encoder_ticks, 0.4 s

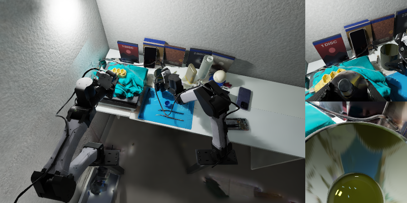R joints 31 124 60 40 0 1, 475 -26 54, 79 47 -40, 51 -86 -1, 93. L joints -10 50 44 -11 16 18, 311 204 290, 85 -44 -28, -51 -84 -22, 31. Camera -160 31 946, 47 -1 -88, -1 -100 0
2403,3456,2733,2508,2047,2059,93,1932,2612,2546,1925,2230,2249,31

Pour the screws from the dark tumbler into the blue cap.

2404,3457,2735,2511,2050,2057,87,1932,2612,2546,1925,2230,2249,28
